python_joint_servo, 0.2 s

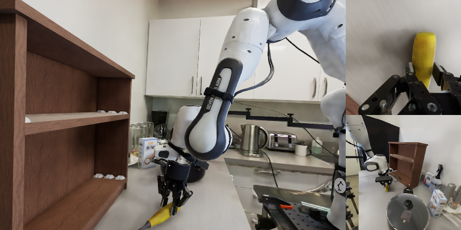R joints 7 30 -4 -137 21 176 -78, 525 12 27, 19 3 -98, -87 47 -15, 34. Camera 424 530 354, 19 -98 -4, -98 -20 5
arm.servo_j([0.124, 0.520, -0.062, -2.388, 0.362, 3.077, -1.370])
arm.gripper.move(0.034)

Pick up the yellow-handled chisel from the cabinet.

arm.servo_j([0.089, 0.544, -0.036, -2.341, 0.375, 3.070, -1.401])
arm.gripper.move(0.000)
